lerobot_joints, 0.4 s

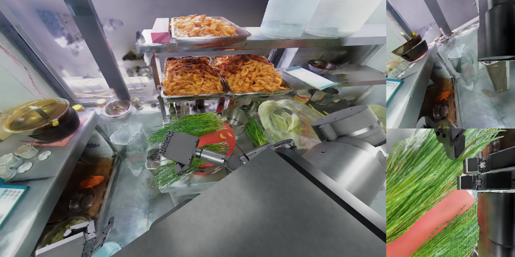R joints 120 -68 4 93 -66 -42 -94, 346 -135 174, 14 -17 -98, -98 11 -16, 18, tips -109 -55 139, -106 -75 136, -79 -88 137, -51 -80 42, -35 -101 41. L joints -80 -75 -125 88 -63 -111 6, 336 389 59, 90 24 -36, 25 -97 -3, 168, tips -105 4 160, -204 186 113, -181 211 113, -46 83 41, -28 103 40. Torso joints 16. Base. Head -32 48. Camera 27 -31 776, 57 -36 -74, -53 -85 0
{"right_j1.pos": 120.1, "right_j2.pos": -68.0, "right_j3.pos": 3.5, "right_j4.pos": 92.7, "right_j5.pos": -65.6, "right_j6.pos": -42.4, "right_j7.pos": -94.2, "right_grip.pos": 11, "right_thumb_x.pos": -108.6, "right_thumb_y.pos": -54.8, "right_thumb_z.pos": 139.2, "right_index_x.pos": -106.3, "right_index_y.pos": -74.9, "right_index_z.pos": 135.8, "right_middle_x.pos": -79.5, "right_middle_y.pos": -88.0, "right_middle_z.pos": 136.7, "right_ring_x.pos": -51.5, "right_ring_y.pos": -80.1, "right_ring_z.pos": 41.5, "right_little_x.pos": -34.8, "right_little_y.pos": -101.2, "right_little_z.pos": 40.9, "left_j1.pos": -79.6, "left_j2.pos": -75.1, "left_j3.pos": -124.9, "left_j4.pos": 87.8, "left_j5.pos": -63.2, "left_j6.pos": -111.3, "left_j7.pos": 6.1, "left_grip.pos": 100, "left_thumb_x.pos": -104.9, "left_thumb_y.pos": 4.1, "left_thumb_z.pos": 160.2, "left_index_x.pos": -203.8, "left_index_y.pos": 186.2, "left_index_z.pos": 112.6, "left_middle_x.pos": -181.3, "left_middle_y.pos": 210.8, "left_middle_z.pos": 113.2, "left_ring_x.pos": -46.3, "left_ring_y.pos": 83.3, "left_ring_z.pos": 41.3, "left_little_x.pos": -28.4, "left_little_y.pos": 103.3, "left_little_z.pos": 40.2, "t1.pos": 15.8, "forward.pos": 0.0, "left.pos": 0.0, "turn_left.pos": 0.0, "pan.pos": -31.9, "tilt.pos": 48.0}

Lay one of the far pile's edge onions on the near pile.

{"right_j1.pos": 120.1, "right_j2.pos": -68.0, "right_j3.pos": 3.5, "right_j4.pos": 92.6, "right_j5.pos": -65.4, "right_j6.pos": -42.2, "right_j7.pos": -94.1, "right_grip.pos": 14, "right_thumb_x.pos": -108.6, "right_thumb_y.pos": -54.8, "right_thumb_z.pos": 139.2, "right_index_x.pos": -108.1, "right_index_y.pos": -76.9, "right_index_z.pos": 137.5, "right_middle_x.pos": -84.0, "right_middle_y.pos": -93.0, "right_middle_z.pos": 139.6, "right_ring_x.pos": -51.7, "right_ring_y.pos": -80.2, "right_ring_z.pos": 41.2, "right_little_x.pos": -35.1, "right_little_y.pos": -101.4, "right_little_z.pos": 40.1, "left_j1.pos": -79.6, "left_j2.pos": -75.1, "left_j3.pos": -124.9, "left_j4.pos": 87.8, "left_j5.pos": -63.2, "left_j6.pos": -111.3, "left_j7.pos": 6.1, "left_grip.pos": 100, "left_thumb_x.pos": -104.9, "left_thumb_y.pos": 4.2, "left_thumb_z.pos": 160.2, "left_index_x.pos": -203.4, "left_index_y.pos": 185.8, "left_index_z.pos": 113.2, "left_middle_x.pos": -180.9, "left_middle_y.pos": 210.5, "left_middle_z.pos": 113.7, "left_ring_x.pos": -46.4, "left_ring_y.pos": 83.3, "left_ring_z.pos": 40.9, "left_little_x.pos": -28.5, "left_little_y.pos": 103.4, "left_little_z.pos": 39.8, "t1.pos": 15.8, "forward.pos": 0.0, "left.pos": 0.0, "turn_left.pos": 0.0, "pan.pos": -31.8, "tilt.pos": 48.0}
